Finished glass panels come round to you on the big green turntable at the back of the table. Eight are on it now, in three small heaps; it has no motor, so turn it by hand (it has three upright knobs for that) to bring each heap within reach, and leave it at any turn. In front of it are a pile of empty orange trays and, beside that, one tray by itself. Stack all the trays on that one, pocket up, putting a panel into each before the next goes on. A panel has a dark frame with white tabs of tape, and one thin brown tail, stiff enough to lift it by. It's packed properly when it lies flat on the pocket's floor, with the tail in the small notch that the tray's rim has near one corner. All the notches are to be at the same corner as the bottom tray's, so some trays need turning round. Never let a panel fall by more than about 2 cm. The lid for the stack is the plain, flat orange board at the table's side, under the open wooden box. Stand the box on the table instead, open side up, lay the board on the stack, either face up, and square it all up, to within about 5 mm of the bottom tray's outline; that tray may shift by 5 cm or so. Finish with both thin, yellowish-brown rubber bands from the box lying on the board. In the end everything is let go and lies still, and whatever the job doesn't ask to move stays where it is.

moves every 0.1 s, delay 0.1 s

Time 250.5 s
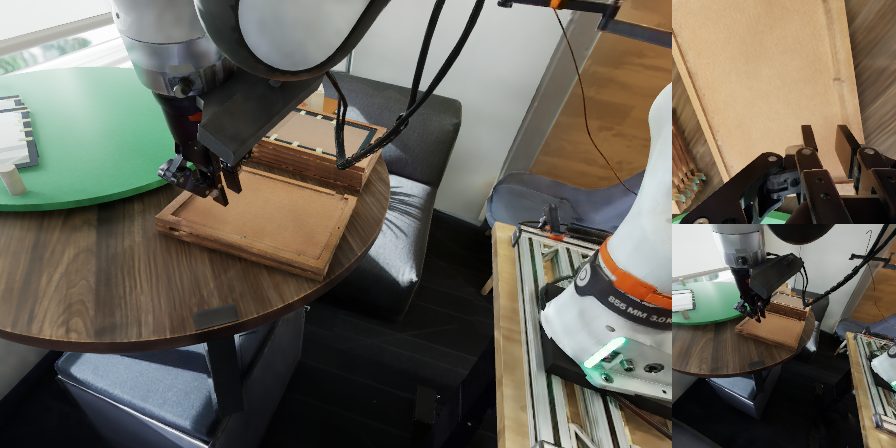C540 R477575348509596527462528412022e579459340

R513496487501484495500
R512496497500491497500
R510496502500495499500
R509496502500497500500
R509496502
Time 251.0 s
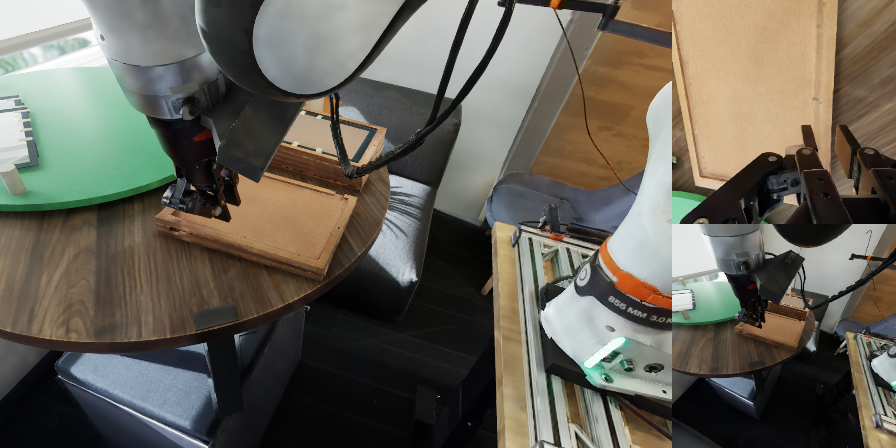C540 R478575345509595528471530409022e579459339

R509496502
R509497502
R507498502
R504499501
hold
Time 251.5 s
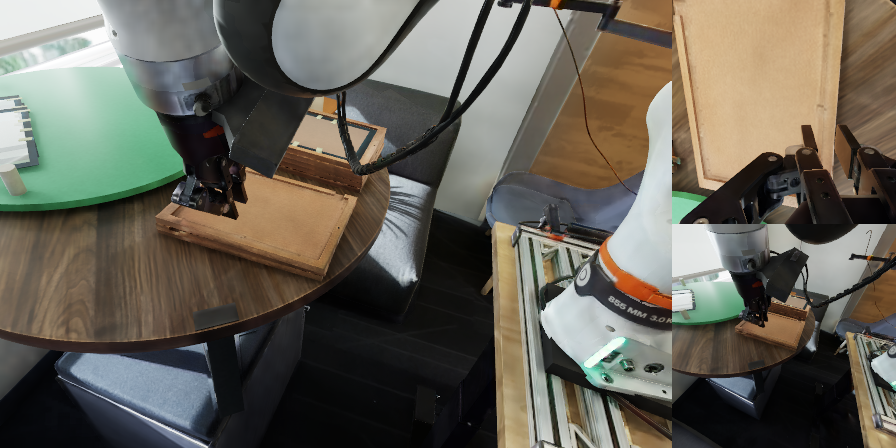C540 R481574346509595529472530409022e582458339

R498501500
R496502500
R496502500
R496502500
R497502499
